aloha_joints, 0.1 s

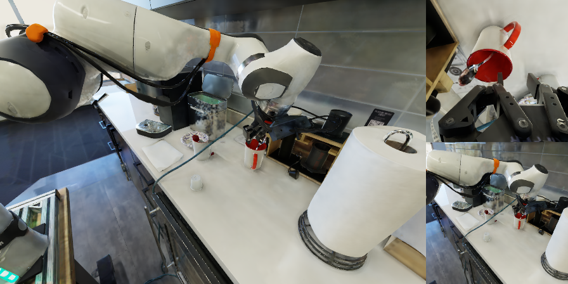R joints -21 48 -1 -55 26 103 -107, 755 -196 163, 15 38 -91, -97 22 -7, 42. Camera 303 -507 487, 53 65 -54, 78 -62 1
[-0.370, 0.837, -0.025, -0.955, 0.445, 1.790, -1.870, 0.48]

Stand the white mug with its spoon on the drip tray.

[-0.339, 0.863, -0.017, -1.031, 0.454, 1.894, -1.885, 0.48]
